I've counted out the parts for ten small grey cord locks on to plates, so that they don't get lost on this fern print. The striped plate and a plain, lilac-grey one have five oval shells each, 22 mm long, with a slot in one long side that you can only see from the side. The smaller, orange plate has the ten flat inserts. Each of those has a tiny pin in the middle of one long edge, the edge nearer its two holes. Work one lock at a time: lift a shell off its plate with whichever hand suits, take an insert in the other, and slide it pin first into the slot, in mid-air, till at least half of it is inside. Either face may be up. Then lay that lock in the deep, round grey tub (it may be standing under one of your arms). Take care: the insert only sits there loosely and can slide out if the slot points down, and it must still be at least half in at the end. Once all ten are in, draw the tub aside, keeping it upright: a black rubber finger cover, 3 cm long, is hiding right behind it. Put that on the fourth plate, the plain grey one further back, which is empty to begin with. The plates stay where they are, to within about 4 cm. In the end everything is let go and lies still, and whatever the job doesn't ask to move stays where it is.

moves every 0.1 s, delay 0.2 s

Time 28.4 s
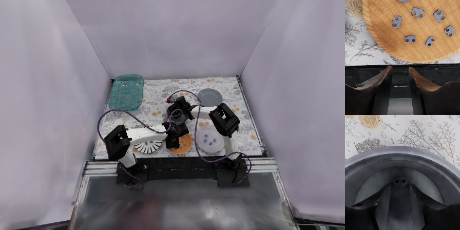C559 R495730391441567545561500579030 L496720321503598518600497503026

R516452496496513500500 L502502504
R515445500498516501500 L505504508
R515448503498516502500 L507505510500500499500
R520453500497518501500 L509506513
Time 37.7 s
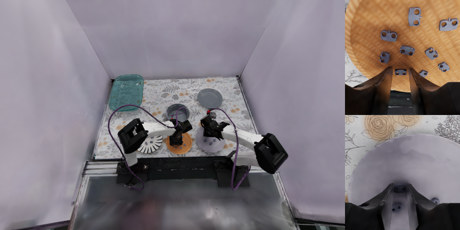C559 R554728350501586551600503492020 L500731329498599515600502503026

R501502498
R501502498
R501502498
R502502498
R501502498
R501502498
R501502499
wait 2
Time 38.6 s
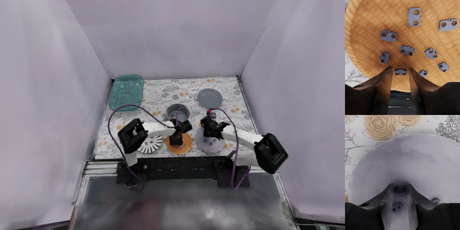C559 R554729350501586551600504492020 L500731329498599515600502503026

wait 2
L500500499
L500501499
L499501500500500500474
L499501500500500500474
L499501500500500500485
L499501499500500500486
R499492500496502504490 L500490501505504499486
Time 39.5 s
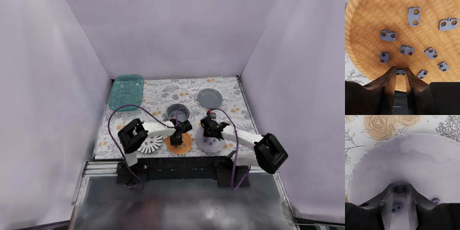C559 R554729349501586551600504492020 L500731329498599514600502503015

R497484500492504508490 L501479502509509497486
R495479502488506512490 L503472504515514495490
R490473505486508516490 L504465508519517492490
R487475504485508518490 L503466512522518492490
R486480499482508518490 L503471514523518492490
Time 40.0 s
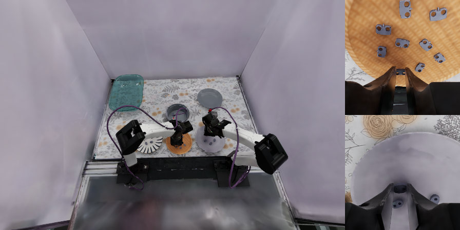C559 R554726350497589545599509488020 L501727329502598520600499494015

R485483497481508519490 L506473516523518493490
R484481498481508519490 L508473517524518492490
R483480500481508520490 L511471518524518491490
R482479501481508520490 L511470519525518490490
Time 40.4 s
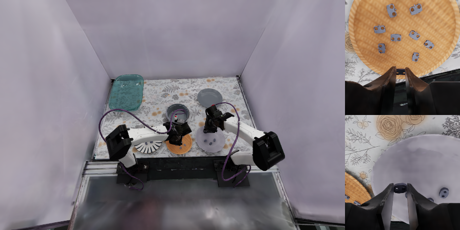C559 R551721352486593533595522477020 L502719330514593535597495475015

R481479501481509521490 L512469519525518490490
R480479500481509521490 L513468519525518489490
R480478500481509521490 L515467519525518489490
R480477501481509521490 L516466519525518488490
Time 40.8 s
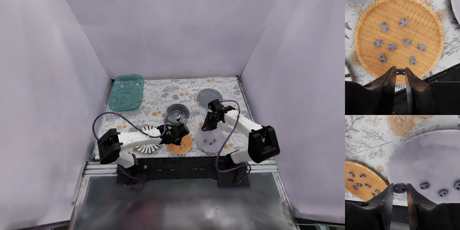C559 R548718353474594521589532466020 L504713332526585545591494458015

R480476502481509521490 L517465518525518488490
R480476502481509521490 L517464517525518488490
R480475502481510522490 L518462517525518487490
R480475503481510522490 L518461516525519486490
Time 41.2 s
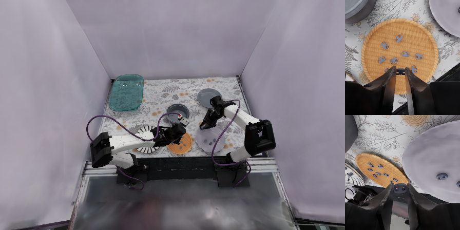C559 R543715355458590507578540452020 L507706336544572554579498439015

R480474504480510522490 L519461514524520486490
R479473505480510522490 L520460513524520486490
R479472505480510523490 L519458515524520485490
R480471504480510523490 L519458514524520485490
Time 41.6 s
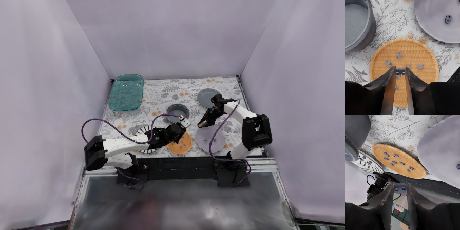C559 R539711356444582498566544439020 L510699338559557557566507425015

R481470504480510523490 L518457513524520484490
R481468505480510523490 L519455512524521484490
R481467506480510523490 L519455511524522484490
R481467507480511523490 L519454511524522484490
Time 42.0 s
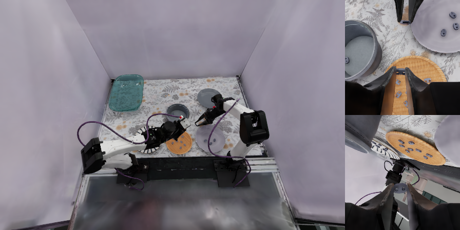C559 R534709357432572491555543428020 L513693341571545555554515417015

R482468508481511523490 L520455510524522484490
R483469507482510523490 L520457509525523484490
R485472503483509520490 L520464509522521486490
R486476500484507517490 L518471508519518488490
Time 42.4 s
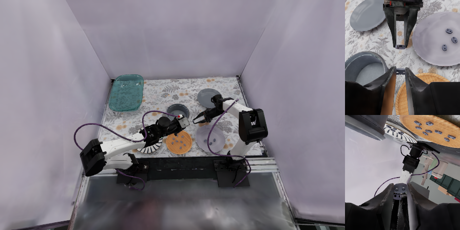C559 R529702358418557488539539416020 L517684346585527545538528412015

R489479500488505513490 L514476504515514490490
R491478499492503511490 L512478504512509491490
R491478497494501508490 L510480505509506491490
R491478494496500507490 L509482508507503492490
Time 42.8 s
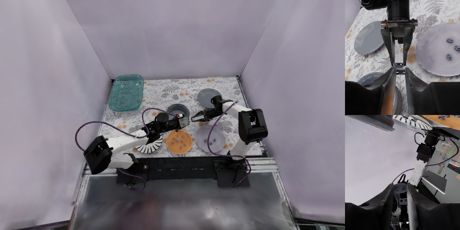C559 R526699360412546490528532410020 L522681349592517534526537411015

R491478492497499506490 L507485509506502492490
R493478492497499506490 L506484509506501492490
R493479491497499506490 L505483509506501492490
R494481491497499506490 L504484508506501492490
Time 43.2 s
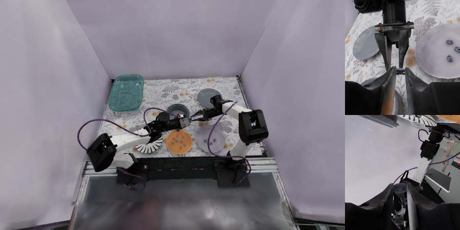C559 R525697360411545490526532409020 L524683350593516532524538411015

R494483492497498506490 L503483507505500493490
R496484493497498505490 L502482505505500493490
R496485494497498505490 L501482504505500493490
R496485494497498505490 L501482504505500493490
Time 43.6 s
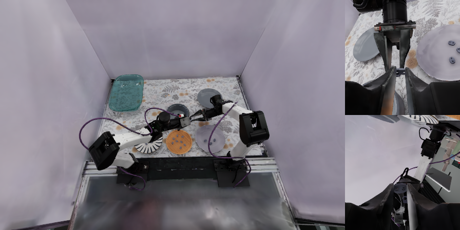C559 R524696359411544491525532409020 L525683351594515531524538411015

R496485494497498505490 L501482504505500493490
R497486494497499505490 L501483504505500494490
R498489496498499503490 L501485503504500495490
R499492498 L500489502503500496490
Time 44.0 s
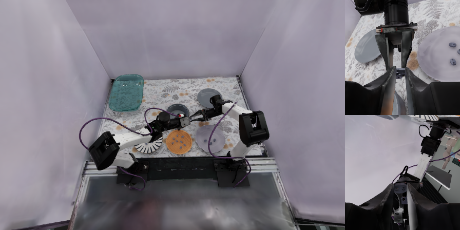C559 R523695358410543489526531409020 L525682351594514531524539411015

R500496500 L500492501502500497490
R500499502 L500495501
R500499503
R500500503
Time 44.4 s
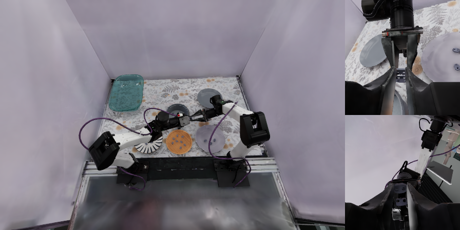C559 R523693357409540487526529408020 L525679352594508532526541413015

R500501502 L499502499
R500502502 L499502500
R500502501 L499502500
R500502501 L499502499
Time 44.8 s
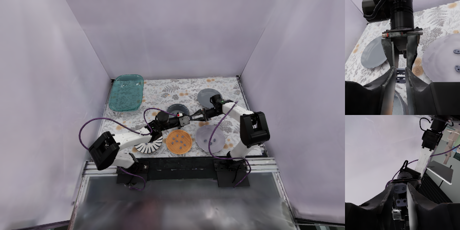C559 R523692357409540488526530408020 L525678352594507532526541413015

R500502501 L500502499
R500502501 L500502499
R500502501 L500502499
R500502501 L500502499
R500502501 L499502499
R500502501 L500502499
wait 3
L498504500
L496506501
L496506501
L497503502
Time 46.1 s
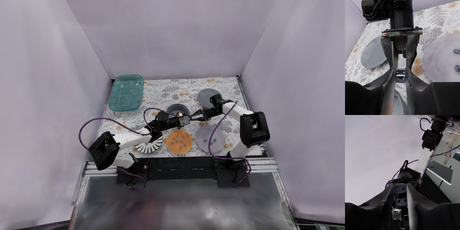C559 R523692357409540488526531408020 L525679352594508532526541413015

L499499503
L499497503
L500497502
L500497502
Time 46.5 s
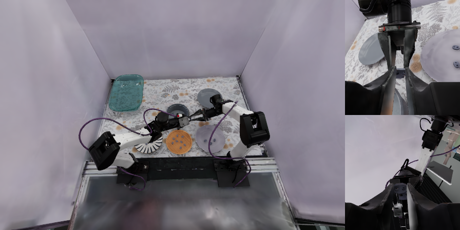C559 R523692358409540488526530408020 L524681352594510532526541412015

L500497502
L500497502
L500498501
hold
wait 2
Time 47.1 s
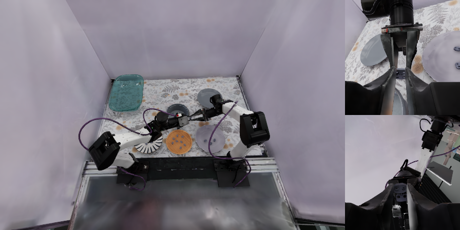C559 R523692358409540488526530408020 L524680353594508532526541413015

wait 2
L501503501
L501504502
L501505503
L500505503
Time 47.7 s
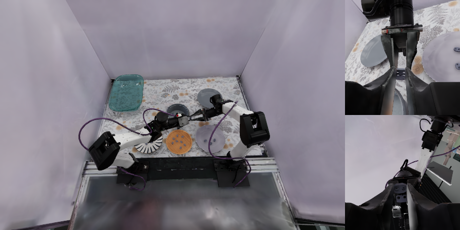C559 R523692358409540488526530408020 L524680353594508532526541413015

L499505503
L499505503
L499506503
L500506503
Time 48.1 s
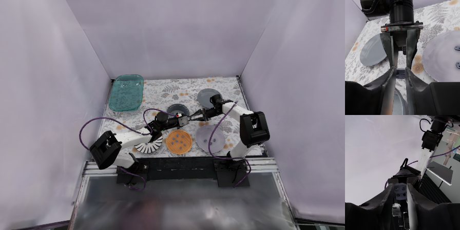C559 R523692358409540488526530408020 L524681354594508532526541413015

L500505503
L499505503
L499505502
L499505502
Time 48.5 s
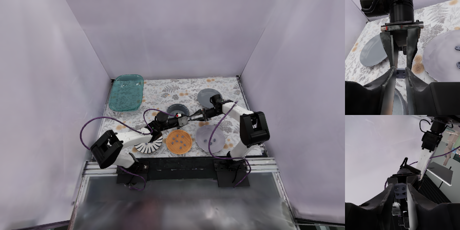C559 R523692358409541488526530408020 L524682354595507531526541413015

L500505502
L500505502
L500505502
L500505502
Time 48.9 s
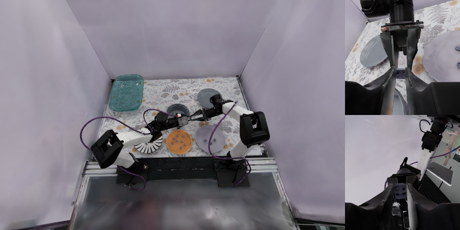C559 R523693358409541488526530408020 L524682354595506531526542413015

L500505502
L500504502
R500498499 L500504502
R500498499 L500504501
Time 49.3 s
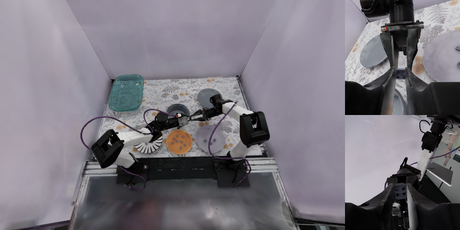C559 R523693358410541488526530408020 L524682354595506531526542413015

R500498499 L500503501
R500497499
R500497499
R500497499
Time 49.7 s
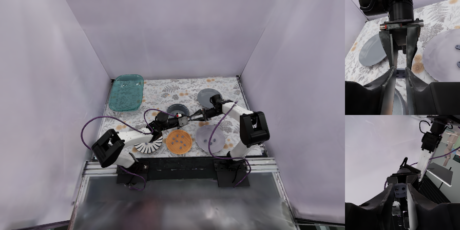C559 R523693358410541488526530408020 L524683354595508531526541412015

R500498499
R500498499
R500498499
R500498499
R500498499
R500498499
R500498499
R500498499
R500498499
R500498500
R500498499
R500498499
R500498500
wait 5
L500499500500500500514
L500499500500500500512
L499499499500500500511
R500502501 L498496498
R505505501505496495490 L489494493497497501500
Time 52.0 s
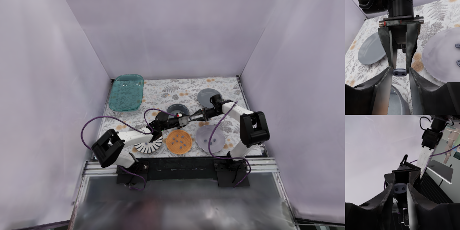C559 R523692357409539487526530408020 L524684355595509532525541412026

R510507501510490490490 L480492489493494503500
R511510510514487486490 L473495486489490506500
R510519517516487481490 L472498484486488506500
R507528519515487477490 L474508484483487507500
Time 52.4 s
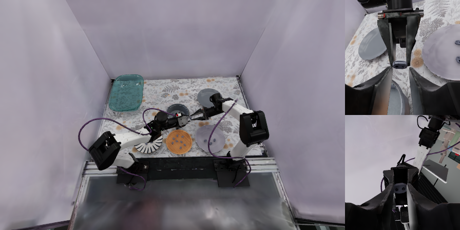C559 R523689358409540484531535412020 L521683354593513535528539412026

R504531518516486475490 L477514485481487507500
R500529516517484474490 L478515487481486507500
R497528514518483474490 L478512489482485506500
R496528512517483474490 L480507490483485505500
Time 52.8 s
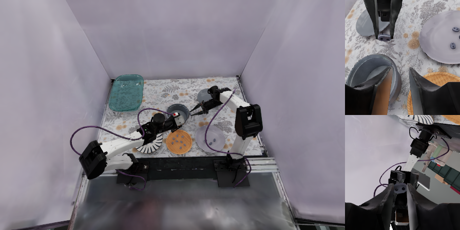C559 R523689365416550482544546423020 L512686350585527544537529412026

R497528513518483473490 L481504490484485504500
R499529515518484473490 L481504491484485503500
R499528516519484473490 L481506490484484503500
R500529517519484473490 L482507491484484503500
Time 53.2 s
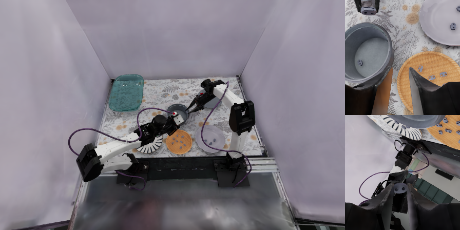C559 R518690369425563479560552439020 L505691347576543550546519413026

R500529519520484473490 L483507490484484503500
R501531520521484473490 L484506491485485503500
R502532521521485474490 L484508491484485503500
R503534522522485474490 L485509491484485503500
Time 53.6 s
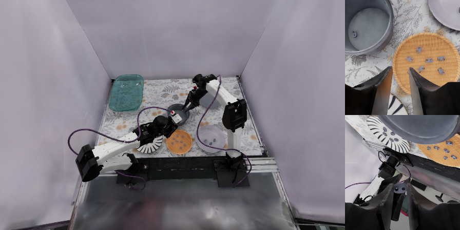C559 R513691373438576480575552459020 L498696345563557553558510419026

R504535524523485474490 L485512490484484504500
R504537526524485474490 L486513490484484504500
R504537527524486475490 L485513490484484504500
R505538527525486475490 L485513491484484504500
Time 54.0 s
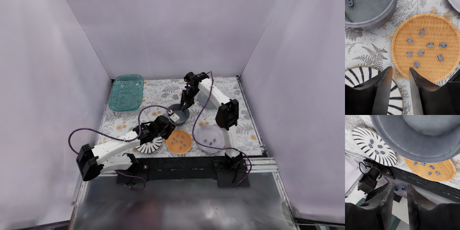C559 R508695377451586486587547482020 L492701342550570551569504427026

R505538528526486476490 L484512492484483504500
R505538530527486476490 L484513494484483504500
R504537532529486477490 L484513493484483504500
R505537532529486478490 L485514493484483504500
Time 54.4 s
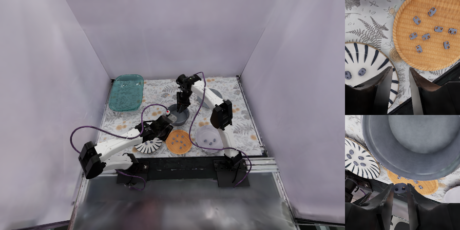C559 R505703379466594495594534506020 L485707338534583544580499440026

R506538531529486478490 L486514491484483504500
R505539524526488480490 L488513491484484503500
R502535521525490484490 L490513491485486503500
R504532517521494487490 L493510492487488501500
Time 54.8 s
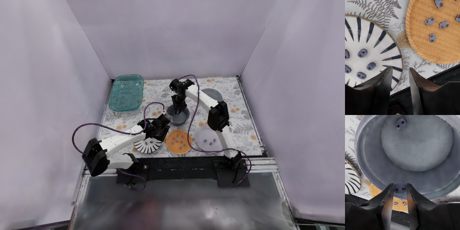C559 R503711380477597507594520528020 L477712336519592535589499454026

R506524517518497490490 L497508493489490500500
R508514519517500492490 L500506494492492499500
R509508521516501494490 L502505496493493498500
R510506519515502494490 L503505497495494497500
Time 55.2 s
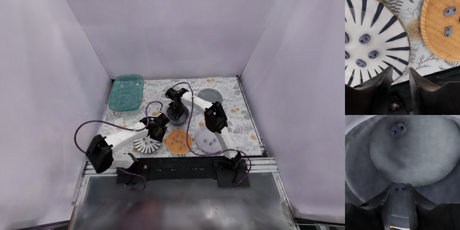C559 R502724378485598511592510538020 L473716334509596525594500465026

R509504517514502494490 L503504498495495497500
R509499518514502494490 L504503498497496497500
R508498517513502494490 L504504497496497497500
R509499516513502494490 L504505497496497497500
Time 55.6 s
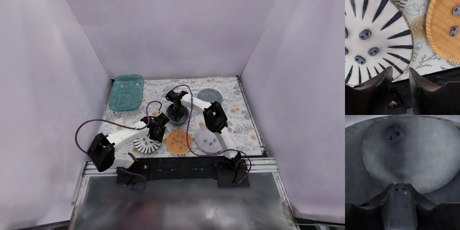C559 R503729378486598512592509539020 L471718333506597522595501470026

R511501515512502493490 L503506497496496498500
R512502514512502493490 L502506497496496498500
R511501515512502493490 L502506496496497498500
R510500516512502493490 L502505496497497497500
